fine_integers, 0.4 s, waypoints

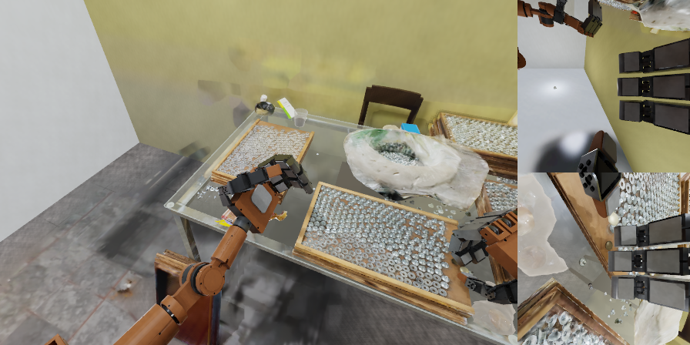R 377 -506 68, 8 5 -100, -90 43 -5, 20, tips -137 -55 128, -124 -86 122, -95 -107 119, -74 -133 107. L 527 -66 256, -45 -56 70, 42 -82 -39, 35, tips -132 62 127, -132 104 125, -107 130 124, -81 152 113. Base. Camera 85 2 649, 74 0 -67, -1 -100 0
37741,-50596,6775,-16295,25716,-37,1967,-13655,-5520,12809,-12374,-8563,12225,-9463,-10690,11901,-7400,-13258,10658,52712,-6603,25627,8339,7484,-26169,3500,-13236,6223,12678,-13152,10387,12470,-10700,12992,12437,-8107,15216,11258,0,0,0

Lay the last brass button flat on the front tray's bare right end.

37763,-50637,6320,-16308,25722,-43,1879,-13597,-5468,12878,-12360,-8564,12274,-9526,-10749,11927,-7383,-13242,10657,52723,-6587,25636,8347,7468,-26185,3390,-13273,6300,12599,-13139,10375,12469,-10757,13049,12442,-8082,15189,11256,0,0,-2
